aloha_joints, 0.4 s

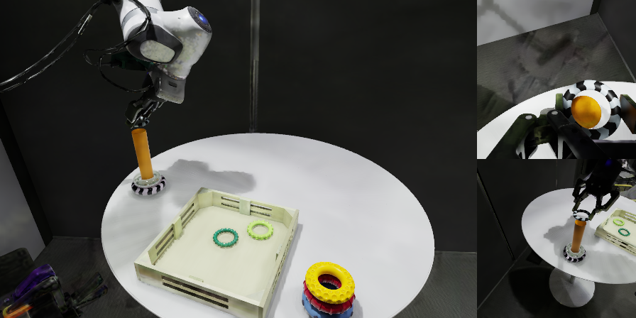R joints 29 22 -16 -108 51 112 54, 538 291 226, -24 60 -76, 92 38 1, 60. Camera 175 -487 548, 61 63 -48, 72 -70 0
[0.508, 0.385, -0.281, -1.893, 0.894, 1.950, 0.942, 0.68]

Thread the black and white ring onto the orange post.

[0.510, 0.415, -0.277, -1.900, 0.915, 1.975, 0.912, 0.23]
